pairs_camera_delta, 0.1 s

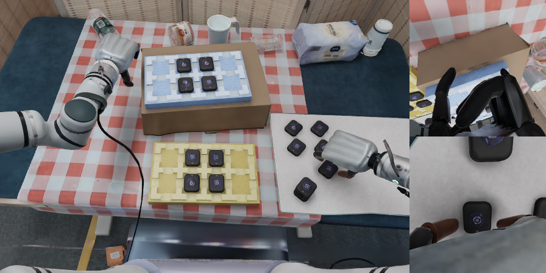R 341 77 755, -2 50 87, -71 -62 34, 47, tips -5 88 130, -13 126 157, -17 76 90, -33 82 79, -47 83 64. L -199 -182 772, 39 27 88, 10 -96 25, 74, tips 30 82 134, 44 144 144, 33 86 79, 49 84 69, 60 88 52. Camera 723, 2 -50 -87

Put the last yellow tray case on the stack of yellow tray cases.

R: position x=+1 y=+0 z=+4 rotation rx=+0.1 ry=-0.1 rz=-0.2 grip=+6 thumb thumb_x=+0 thumb_y=+0 thumb_z=+0 index index_x=+0 index_y=+0 index_z=+0 | L: position x=+0 y=+0 z=+0 grip=-1 thumb thumb_x=+0 thumb_y=+0 thumb_z=+0 index index_x=+0 index_y=+0 index_z=+0
